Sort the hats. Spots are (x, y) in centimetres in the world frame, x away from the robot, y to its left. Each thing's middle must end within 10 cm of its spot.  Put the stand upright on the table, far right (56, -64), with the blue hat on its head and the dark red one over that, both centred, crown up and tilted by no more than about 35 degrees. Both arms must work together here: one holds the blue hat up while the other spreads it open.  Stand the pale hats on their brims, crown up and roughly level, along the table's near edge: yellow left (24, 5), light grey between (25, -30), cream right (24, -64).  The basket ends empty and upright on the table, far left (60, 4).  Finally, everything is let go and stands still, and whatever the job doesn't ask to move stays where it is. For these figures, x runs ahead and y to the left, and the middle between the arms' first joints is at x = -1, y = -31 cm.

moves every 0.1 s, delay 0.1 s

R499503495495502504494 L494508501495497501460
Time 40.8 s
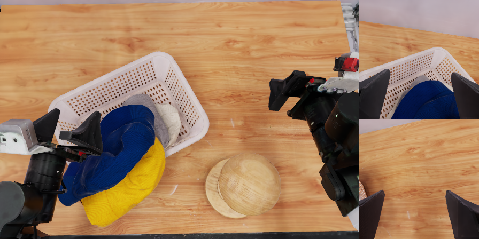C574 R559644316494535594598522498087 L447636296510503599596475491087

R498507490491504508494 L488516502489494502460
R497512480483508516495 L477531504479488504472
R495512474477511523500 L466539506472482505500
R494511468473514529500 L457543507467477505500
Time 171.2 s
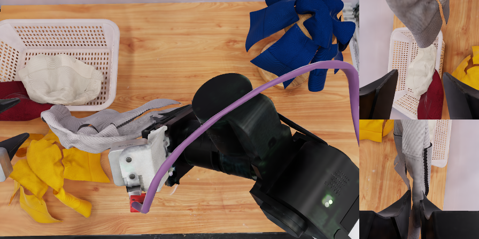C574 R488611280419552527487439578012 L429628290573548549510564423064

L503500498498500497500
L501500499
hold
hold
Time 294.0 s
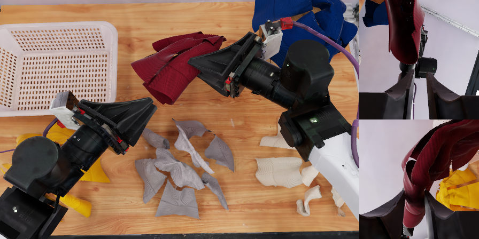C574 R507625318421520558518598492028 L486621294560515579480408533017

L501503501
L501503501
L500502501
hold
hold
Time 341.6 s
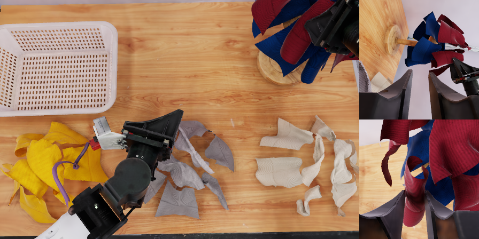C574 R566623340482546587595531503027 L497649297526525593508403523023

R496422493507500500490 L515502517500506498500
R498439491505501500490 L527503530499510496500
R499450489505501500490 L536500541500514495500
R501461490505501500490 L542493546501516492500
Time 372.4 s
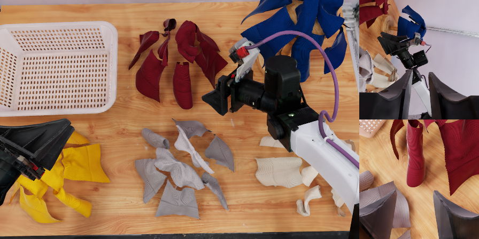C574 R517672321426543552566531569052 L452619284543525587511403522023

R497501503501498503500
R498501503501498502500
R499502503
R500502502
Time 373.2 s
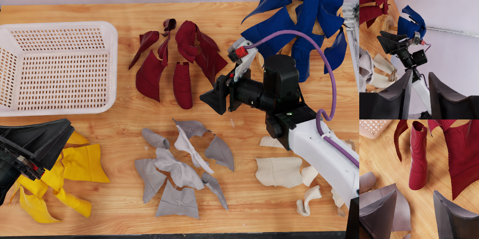C574 R516672322423541550563532571052 L452619284543525587511403522023

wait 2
R493505507500500500492
R485510514500500500492
R478515520500500500495
R474518520
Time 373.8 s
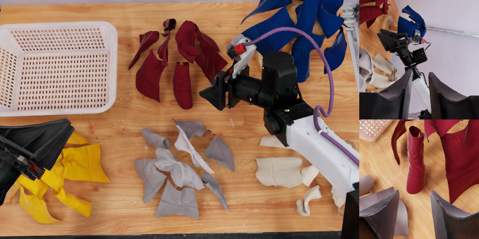C574 R514673325423540550563532571044 L452619284543525587511403522023

R473515517
R475510516
R480507515501503499500
R483506513501503499500
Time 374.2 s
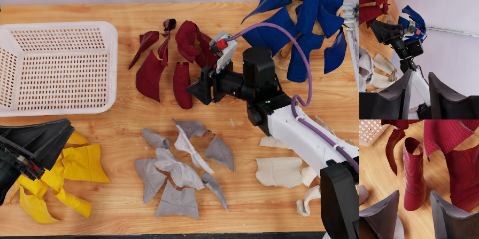C574 R506679330422540548561533572044 L452619284543525587511403522023

R489505508500503499500
R494504504
R498502502
R498501502
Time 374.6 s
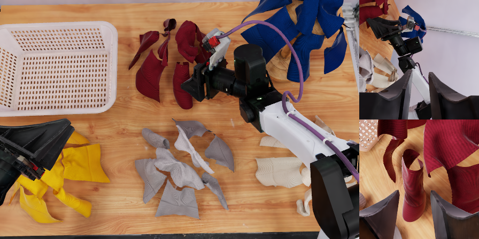C574 R503680332423540549562532572044 L452619284543525587511403522023

R498501501
R498501501
R498501500
hold
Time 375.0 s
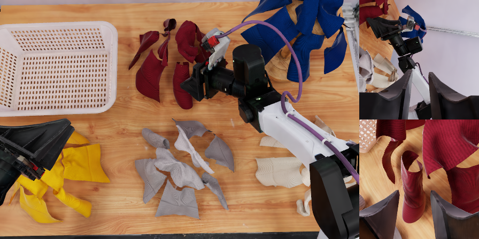C574 R503680332424541550563532571044 L452619284543525587511403522023

hold
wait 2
R497501501
R494501502
R495501501
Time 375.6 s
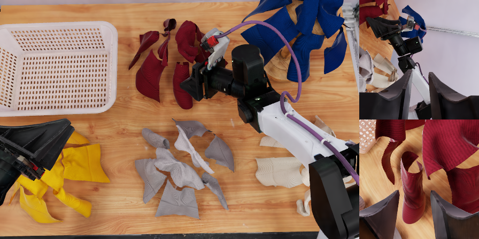C574 R503680333424541551564532570044 L452619284543525587511403522023

R496501500
hold
hold
R500500500500500500460
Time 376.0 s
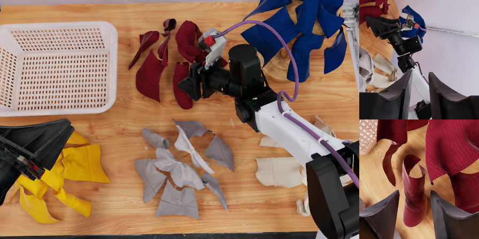C574 R501680333424541550564532570044 L452619284543525587511403522023

R500500500500500500460
R500500500500500500469
R500500500500500500473
R500500500500500500473
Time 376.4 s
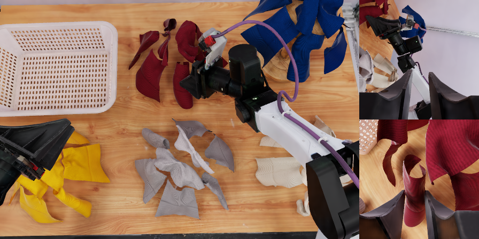C574 R501680333424541550564532570028 L452619284543525587511403522023

R500500500500500500473
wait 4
R500489500
R500477500
R500460500
R500445498
R499423495
R498404492
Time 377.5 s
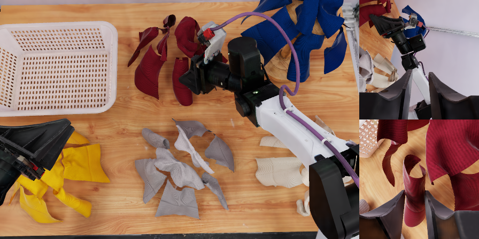C574 R501675334424543550564533569028 L452619284543525587511403522023

R498392490
R499392487
R507402483499501500490
R514412480496502498490
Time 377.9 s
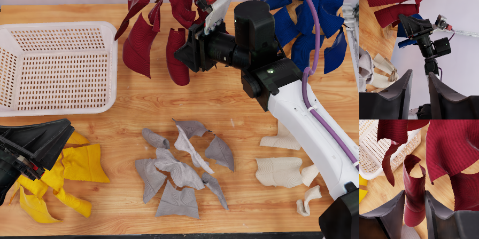C574 R498644337423537552563530572028 L452619284543525587511403522023

R527421478493505498490
R537422478493506498490
R551435482493509498490
R561452487491511497490
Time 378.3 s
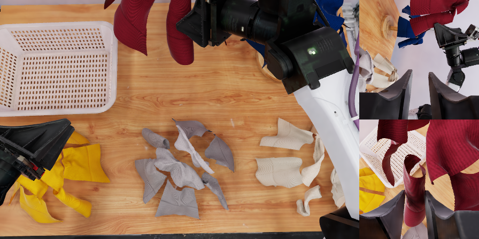C574 R502612333424533556564528572028 L452619284543525587511403522023

R569478493487513496490
R571495496486514496490
R572514496485514497490
R573521495485514497490
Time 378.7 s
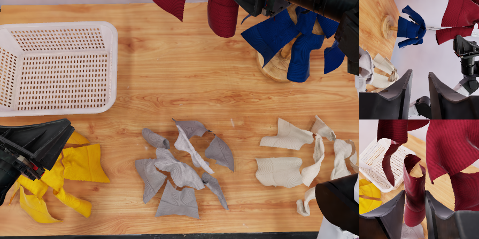C574 R522595336433532567574527562028 L452619284543525587511403522023

R571516496489513498490
R570507495494512500490
R566493491500511500490
R563482490505509500490
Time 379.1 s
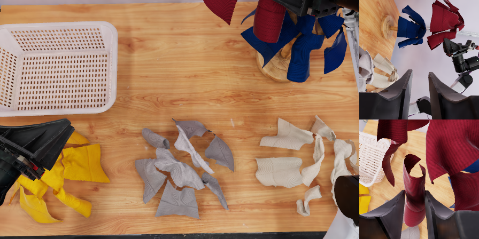C574 R546606341446545571584534542028 L452619284543525587511403522023

R552476492508507499490
R544479494508505499490
R530484494506503499490
R522484493506501499490
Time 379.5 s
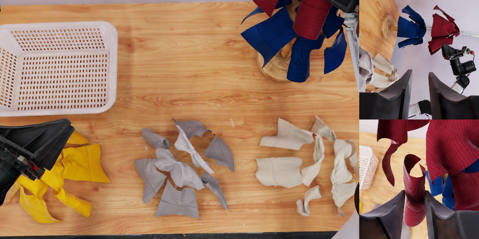C574 R565604342456545578589534530028 L452619284543525587511403522023

R510485493505499499490
R504485492505497499490
R500485492505497499490
R500490493504497499490
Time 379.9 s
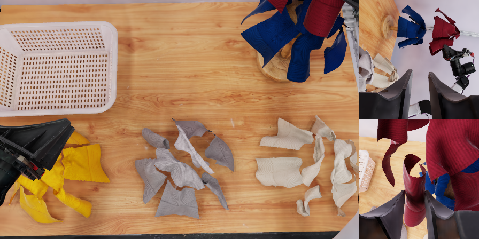C574 R568603342458543580590533529028 L452619284543525587511403522023

R500493494503497499490
R501493494503497499490
R500490493503497499490
R500490493503498500490
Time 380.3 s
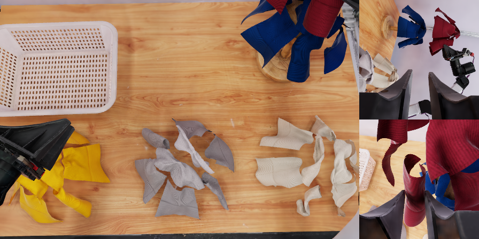C574 R568603342457543579589533531028 L452619284543525587511403522023

R500490494
R499492495
R499495497
hold
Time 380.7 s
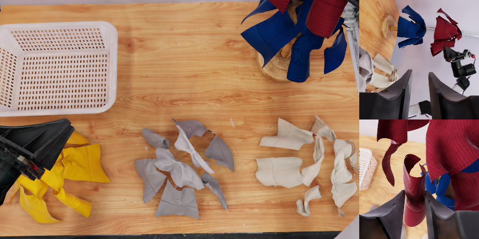C574 R568601340455541580589532533028 L452619284543525587511403522023

hold
R501503502
R501503502
R501503502
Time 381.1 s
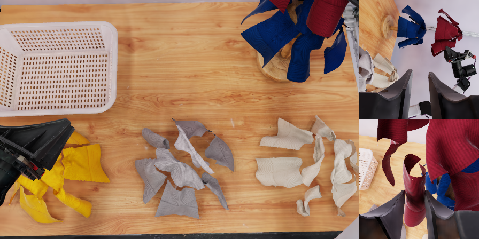C574 R568600340455540580589532534028 L452619284543525587511403522023

R501502502
R500502502
R500502502
R500502501
R501502501
R500502501
R500502501
R500502501
R501502501
R501502501
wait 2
